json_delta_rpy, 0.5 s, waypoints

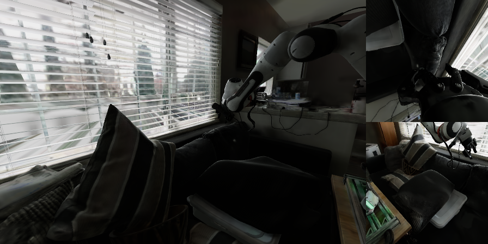R 739 -294 624, 42 -40 -81, 89 4 45, 63. Camera 218 712 858, 66 -72 -22, -74 -67 -2

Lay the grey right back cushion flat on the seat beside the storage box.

{"arm": {"position": {"x": 91.9, "y": -23.7, "z": -110.0}, "rotation": {"roll": -3.5, "pitch": 1.1, "yaw": 3.4}}}
